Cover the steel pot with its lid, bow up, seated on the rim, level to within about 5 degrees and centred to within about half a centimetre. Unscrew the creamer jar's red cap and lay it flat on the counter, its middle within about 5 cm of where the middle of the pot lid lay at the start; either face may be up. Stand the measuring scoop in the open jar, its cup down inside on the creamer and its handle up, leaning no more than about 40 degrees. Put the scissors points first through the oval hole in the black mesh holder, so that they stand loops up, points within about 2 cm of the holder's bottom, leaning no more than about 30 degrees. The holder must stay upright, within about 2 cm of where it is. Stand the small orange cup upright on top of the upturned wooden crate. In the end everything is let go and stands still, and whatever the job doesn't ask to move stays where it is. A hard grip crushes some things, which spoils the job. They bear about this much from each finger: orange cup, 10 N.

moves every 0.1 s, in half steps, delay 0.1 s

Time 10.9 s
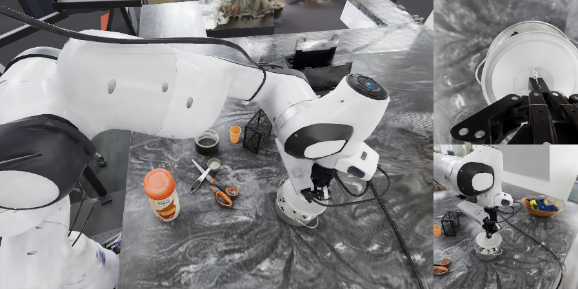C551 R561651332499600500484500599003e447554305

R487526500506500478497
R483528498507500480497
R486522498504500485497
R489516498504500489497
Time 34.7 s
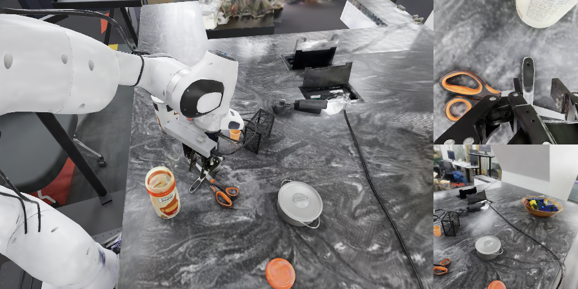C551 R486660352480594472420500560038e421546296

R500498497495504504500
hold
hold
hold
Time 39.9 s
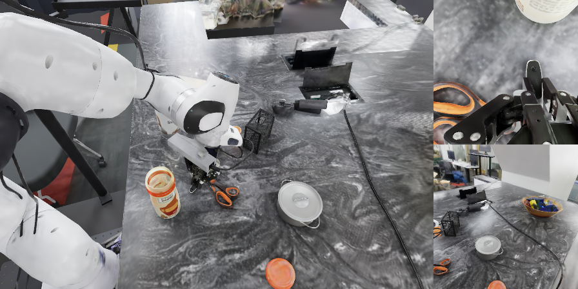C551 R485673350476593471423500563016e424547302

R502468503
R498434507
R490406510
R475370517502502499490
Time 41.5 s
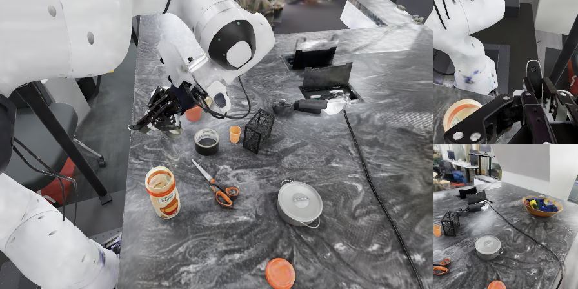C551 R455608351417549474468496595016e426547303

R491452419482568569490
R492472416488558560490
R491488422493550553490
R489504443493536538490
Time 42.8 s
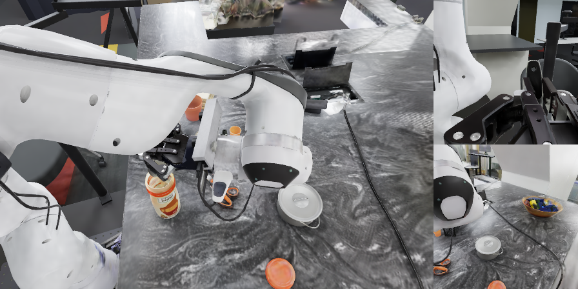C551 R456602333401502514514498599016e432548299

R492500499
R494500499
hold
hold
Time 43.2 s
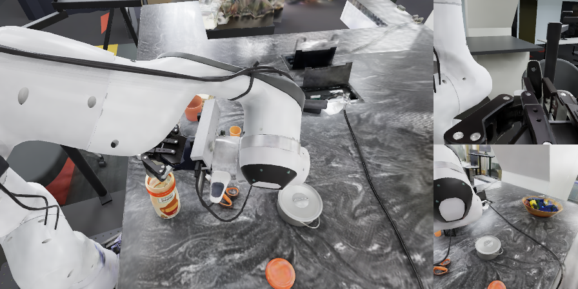C551 R455602332401501514514500599016e432548298

hold
R501506502
R502506503
R501504502
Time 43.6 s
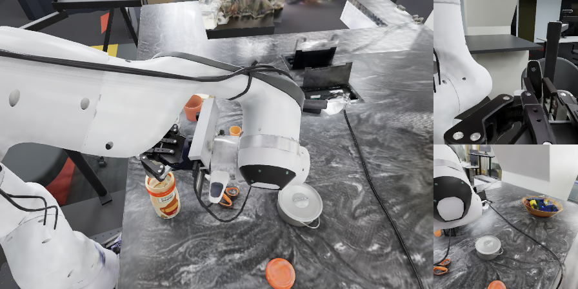C551 R455602332401502515515500599016e431548297

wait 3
R503510500
R501520502
R501530502
R502536499
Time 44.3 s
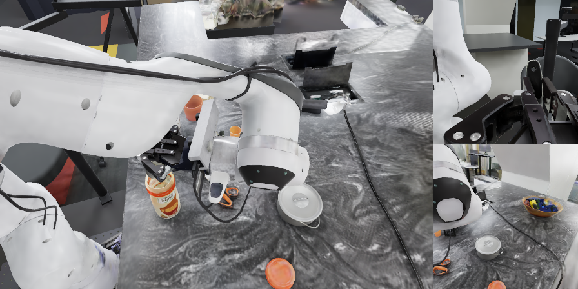C551 R455603333401503516516500599016e431548298

R503548498
R504560495
R502574493
R503582490502494503490
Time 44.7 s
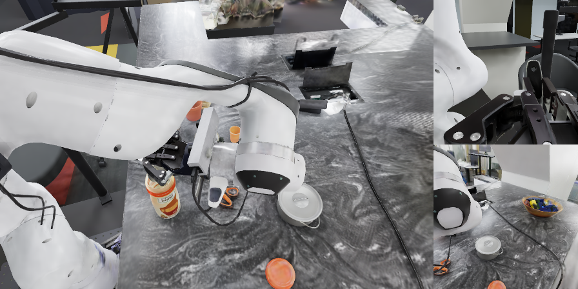C551 R455609334402503517517501598016e433548299

R503578490502494503490
R503572490502492503490
R503558490501492502490
R504544489503492500490
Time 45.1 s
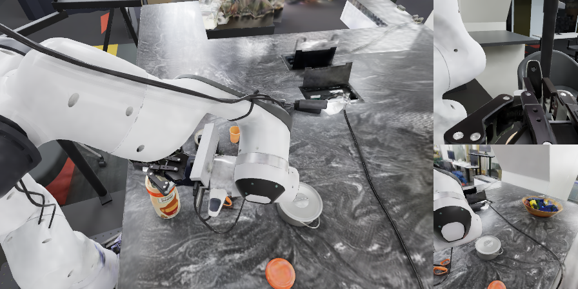C551 R455620334402502518518501598016e437550303

R503528488503494500490
R503516488503494500490
R502508486503494500490
R502506486503494500490
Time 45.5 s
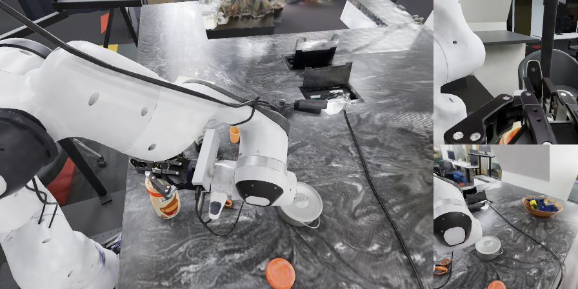C551 R455624334402502517517501598016e439551305

R502506486503494500490
R502506486503494500490
R502504489
R504504492
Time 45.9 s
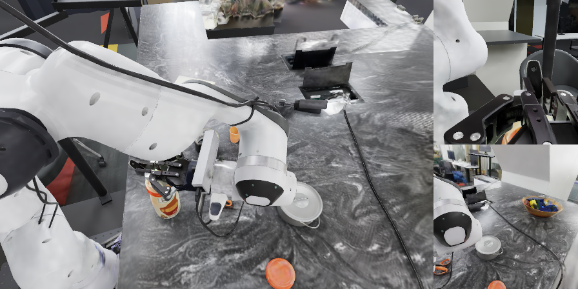C551 R454624333401502516516500599016e439551305

R505500496
R506498498
R504496499
R504496499
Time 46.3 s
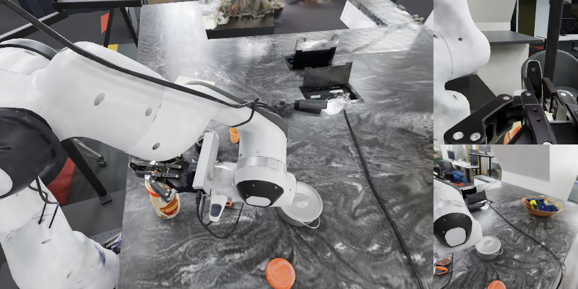C551 R454625333401501515515500599016e440551306

R503496500
R503496500
R500496500
hold
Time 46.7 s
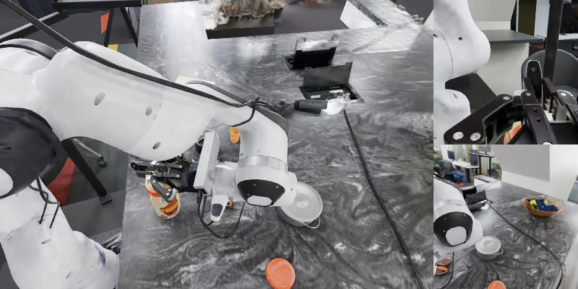C551 R455625333401502515515500599016e440551306

hold
hold
hold
hold
hold
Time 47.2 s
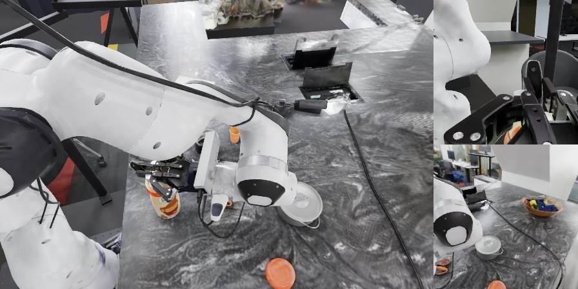C551 R455625333401501515515500599016e440551306

hold
R500500500499500498522
R500500500499500498522
R500500500499500498522
R500500500499500498513
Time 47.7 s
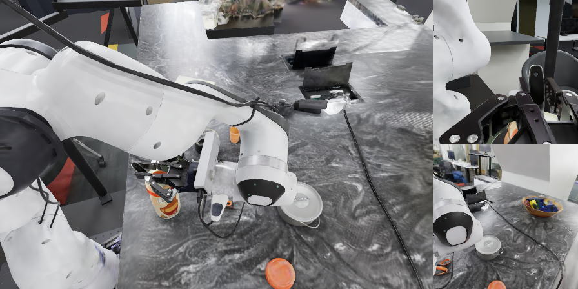C551 R455625333401501515515500599030e440551306

hold
hold
hold
hold
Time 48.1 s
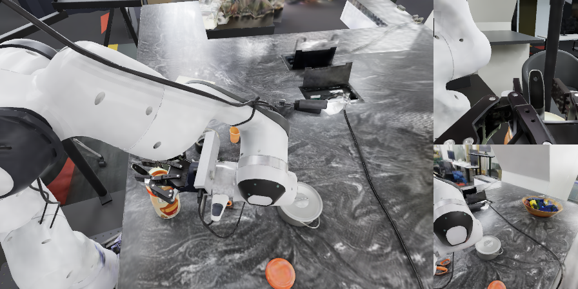C551 R455625332401501514514500599039e440551306

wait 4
R512494499
R525488496
R548474494
R570460490
R594460499497512490500
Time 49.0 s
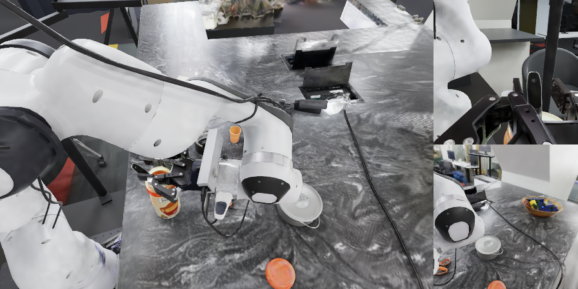C551 R457623332401503514514500599039e440551306

R613466510494524479500
R619500525492540466500
R620532539489550458500
R612570545484554452516
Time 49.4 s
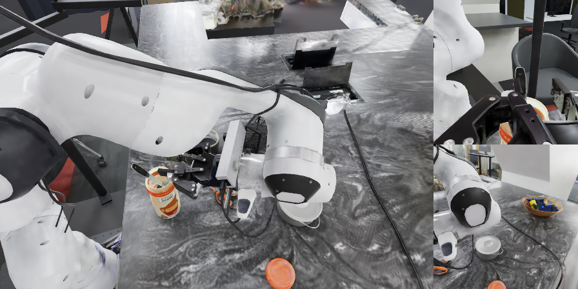C551 R472619333404517524525501597039e442552305

R601588551481556452516
R588600554479556453513
R575606556477556457500
R562614556477554460500
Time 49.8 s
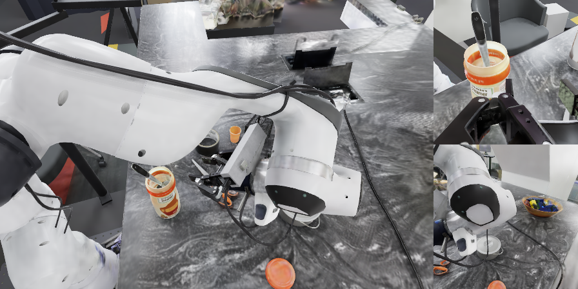C551 R490632338422545544549502587055e440551301

R551618557475552464500
R535612553477544470500
R520604550482538476500
R506584541488528484500
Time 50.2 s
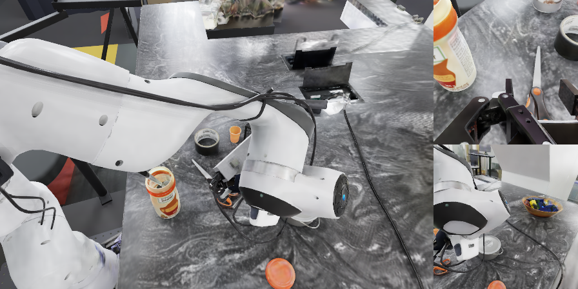C551 R501649344445566551569501573055e434549298

R496566531494520492500
R490542520499512496500
R492524513502508499500
R493514510503506498500
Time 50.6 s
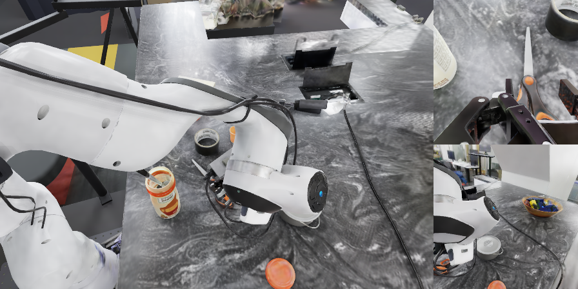C551 R502657347452571551574501567055e432548298

R493508510504506499500
R493508510504506499500
R491508512503506500500
R492508509
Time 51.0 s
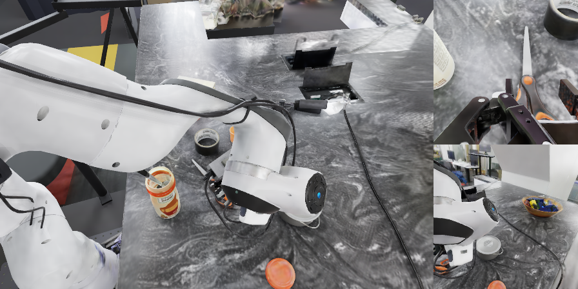C551 R502658348453571552575501566055e432548298

R494506505
R496502505
hold
hold
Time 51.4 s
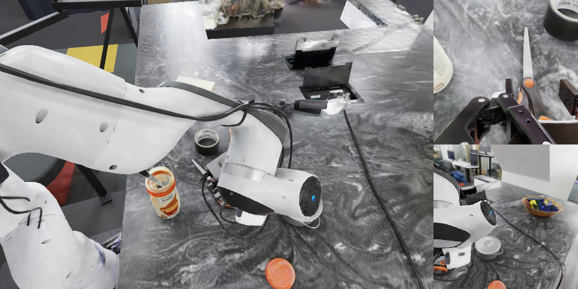C551 R501659349454571554576500565055e431548297

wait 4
R498516501
R498530504
R493548508
R490564510
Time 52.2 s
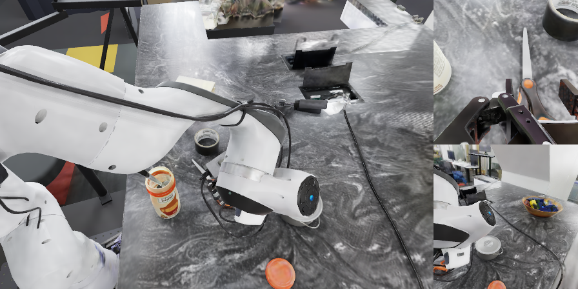C551 R501660349455571554577500564055e431548298

R490568510
R492566509
R495554506
R498542504
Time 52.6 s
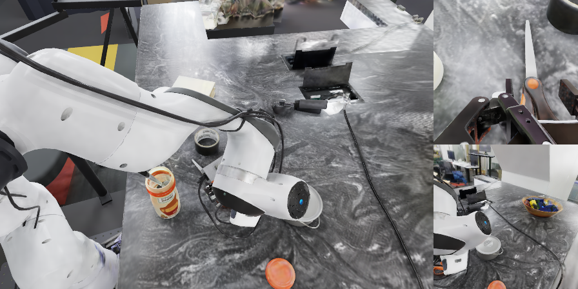C551 R499667351455571554577501563055e434549300

R501528502
R504518499
R504512499
R504510499
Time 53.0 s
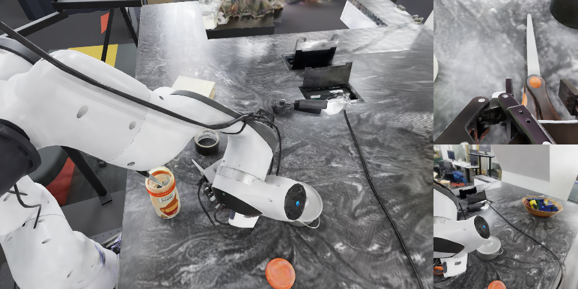C551 R498671352454571554577502564055e436549302

R503510498
R503510498
R503508498
R503506498
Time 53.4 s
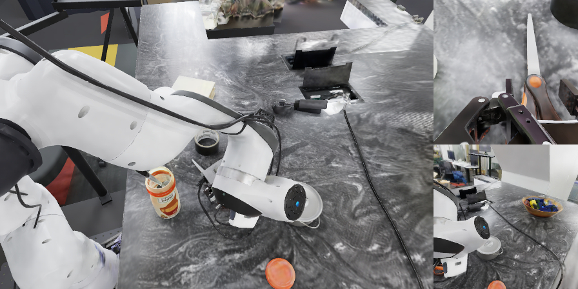C551 R498672352454571554577501564055e436549302

R504504499
R504500499
R504498499
R504496499
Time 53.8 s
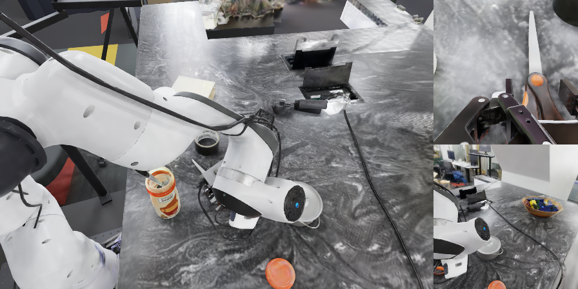C551 R498673352454571554576500565055e436550303

R504496499
R503498498
hold
hold
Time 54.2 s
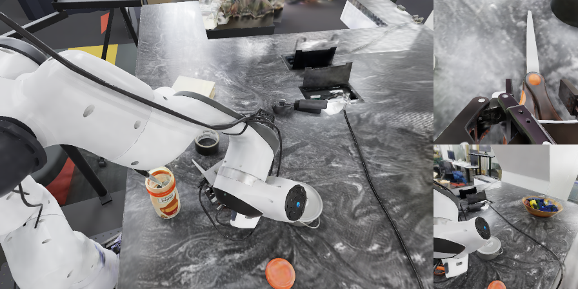C551 R499672352454571554576500565055e437550303

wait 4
R498498501500500500460
R498498501500500500460
R498498501500500500460
R498498501500500500460
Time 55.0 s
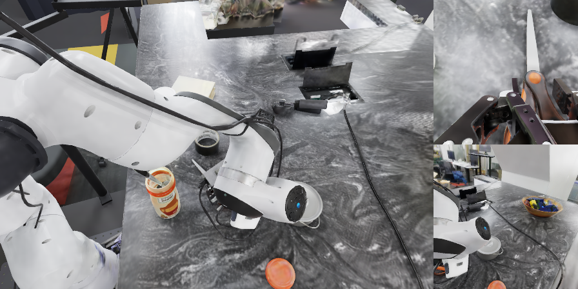C551 R499672351454571554576500565037e437550303

R498498501500500500469
R498498501500500500469
R498498501500500500469
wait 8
R498482501
R498466501
R501436504499500498490
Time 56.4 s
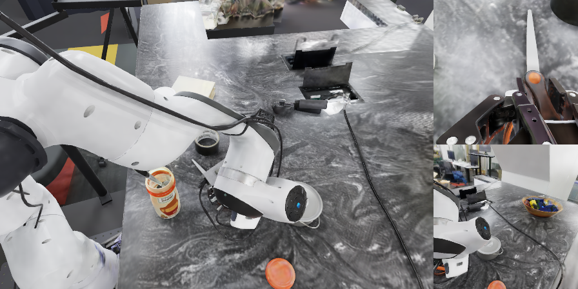C551 R499672352455571554576500565031e436550302

R501408504495500496490
R507376512487496490490
R511354522480494483490
R521342537468492474490
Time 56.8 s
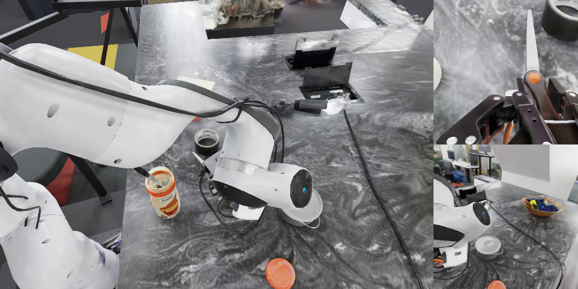C551 R501660353456574552576500565031e430548298

R527340549460492467490
R536354561453490458490
R544370567448490454490
R553392573444488449490
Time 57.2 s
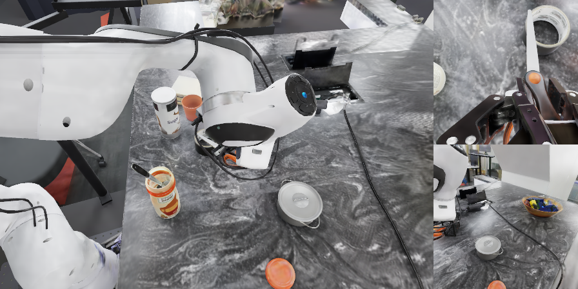C551 R505636361469589534573499569031e420546292

R564406577442488446490
R572422581439488443490
R578432586438488439490
R583446590437488437490
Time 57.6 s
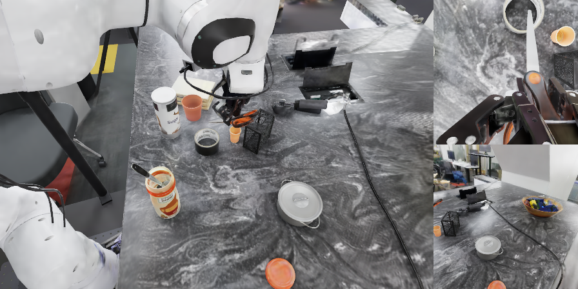C551 R512619372497600506568498574031e418546296

R585454596439486436490
R585466596440486438490
R584474597442488436490
R576490588449490443490
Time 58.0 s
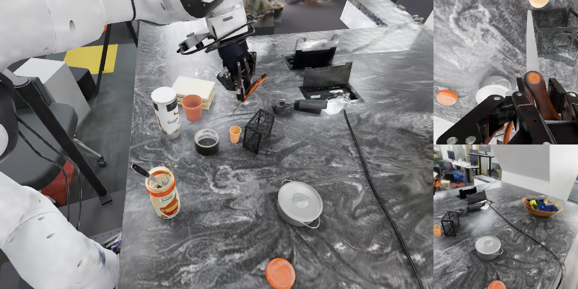C551 R522611385532592478561498579031e423547308

R568502579457492450490
R554516557469494466490
R540522540477496477490
R529518521486498488490
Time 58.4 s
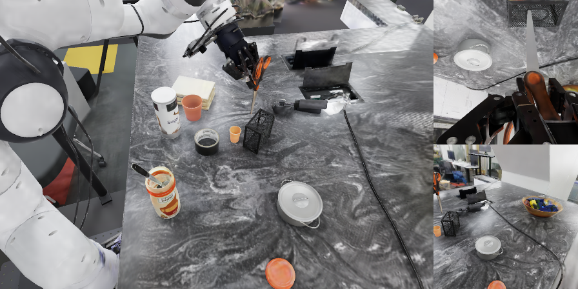C551 R529611395555575463557499582031e428551319

R518508511491498494490
R510502507493498498490
R508500507493498498490
R506502505494498499490
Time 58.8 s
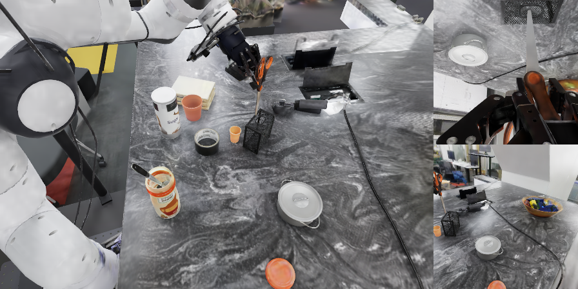C551 R531612397557572461557499582031e429552322

R505504506494498499490
R505506506494498499490
R502506506
R501504504
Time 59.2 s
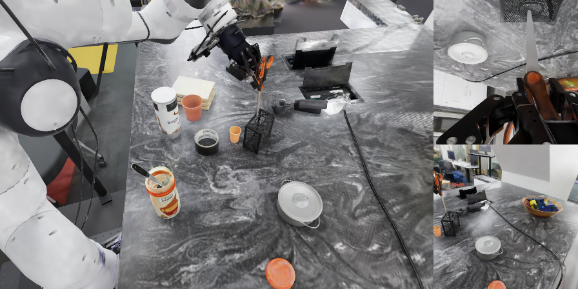C551 R532612397558571460557499582031e429552323

hold
hold
R502496499
hold
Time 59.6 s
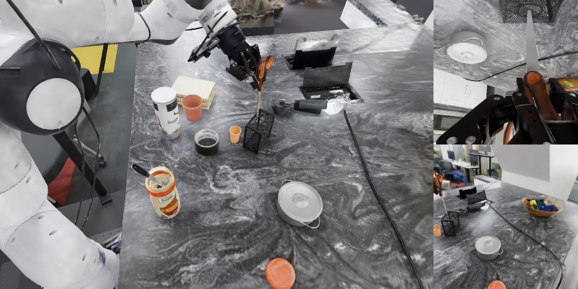C551 R532613398558570459557500582031e430553324

hold
hold
hold
hold
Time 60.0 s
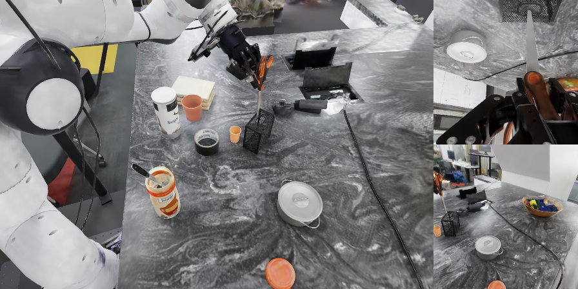C551 R532612398558570460557500582031e430553324

R508504494
R516508491
R523514490
R526520491
R522528496
R516536501
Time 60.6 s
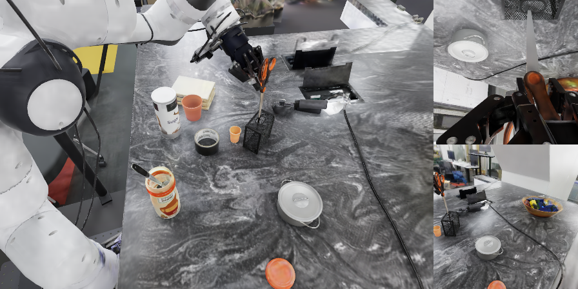C551 R534613396557570458558502582031e431553324

R512552506
R509566506
R507580502
R506590501
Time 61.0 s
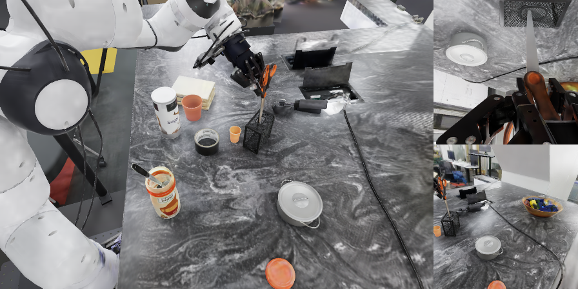C551 R535619396557570458557503582031e432554325

R504596499
R504596499
R503588500506500498490
R502580499506500498490
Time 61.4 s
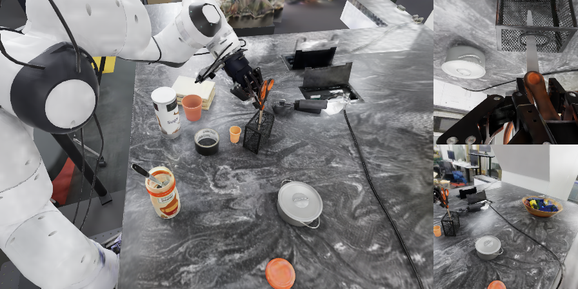C551 R535630396557570457557504582031e433555327

R502562499506500498490
R503548500508500497490
R503532500508500497490
R503520500508500497490
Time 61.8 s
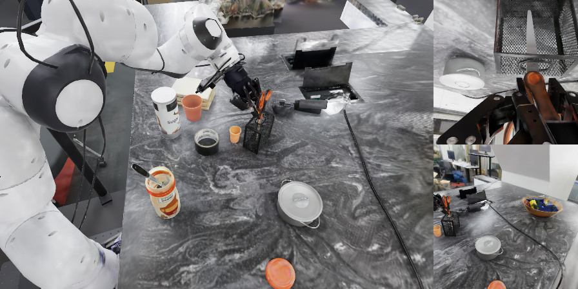C551 R535640396557570457557504582031e435557329

R502512499508500497490
R502510499508500497490
R502510499508498497490
R500508497
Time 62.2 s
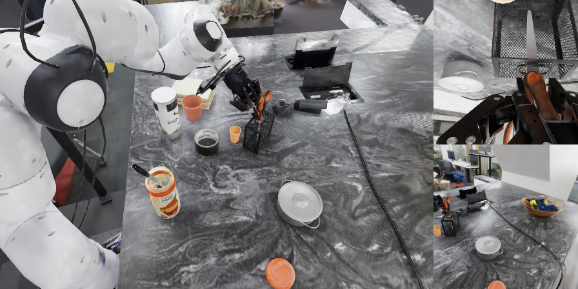C551 R536641397557570457557503582031e435557329

R498504494
R496498495
R496494495
R498494497
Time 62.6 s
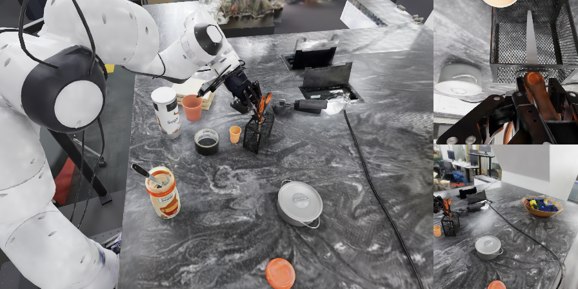C551 R536643396558571459557501582031e435557329

R499496498
hold
hold
hold
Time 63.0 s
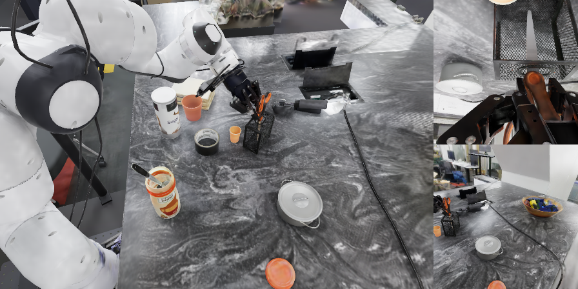C551 R536642396558571460557500582031e434556328

hold
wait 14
R501498502500502500529
R501498502500502500529
R501498502498502501529
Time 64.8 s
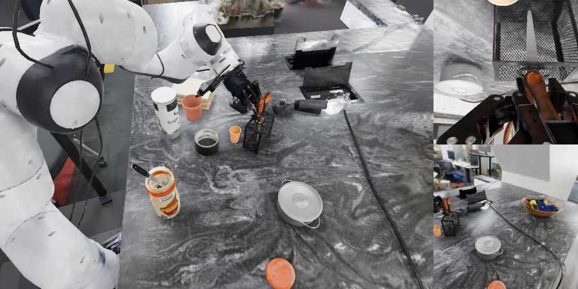C551 R536643396558571460556500583031e435556328

R500500500498502501521
R499502498498502501512
R496502495
R496502495
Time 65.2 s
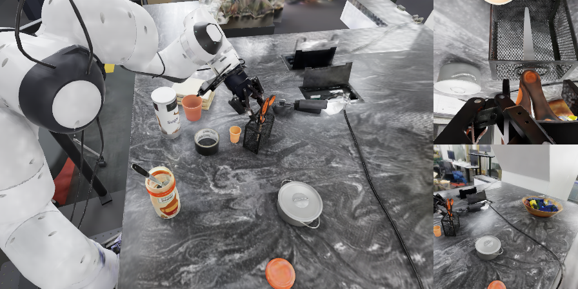C551 R536642397558571460557500583060e435556328

R496500495
R495498496
R496500498
R496500501
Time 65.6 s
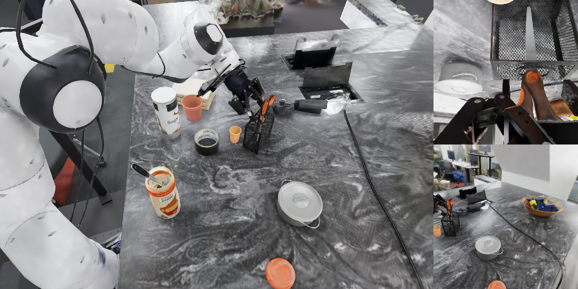C551 R536642396558570459557501582060e435556328

R496500501
R496500501
R486488508
R476478515
R456452528
R439432539
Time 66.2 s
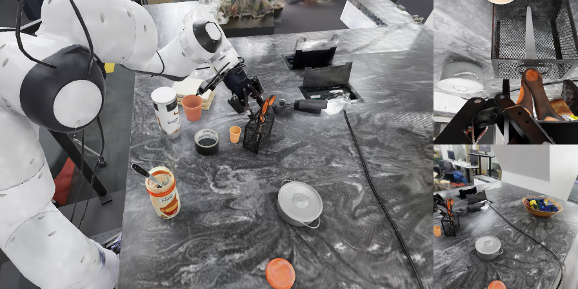C551 R535641397558570459557501582060e434556328

R423444534515496519500
R410462523525494536500
R426514491538494554500
R446558468546494563500
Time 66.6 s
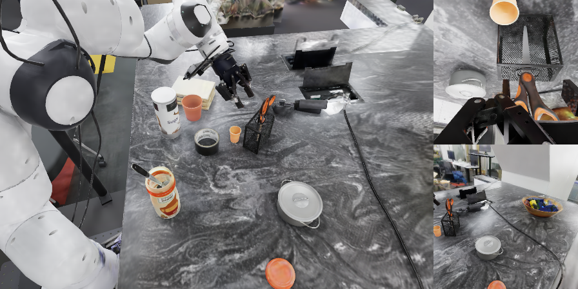C551 R525635403553576462557502582060e432555327

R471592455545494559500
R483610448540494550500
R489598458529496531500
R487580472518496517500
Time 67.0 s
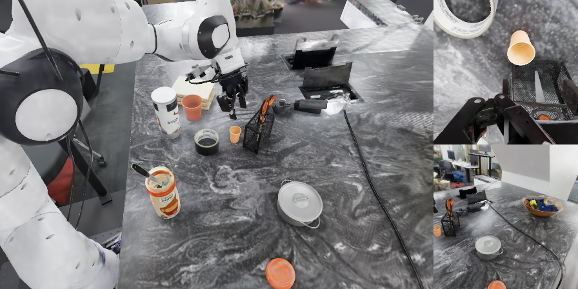C551 R519647399522596482554503584060e432552320

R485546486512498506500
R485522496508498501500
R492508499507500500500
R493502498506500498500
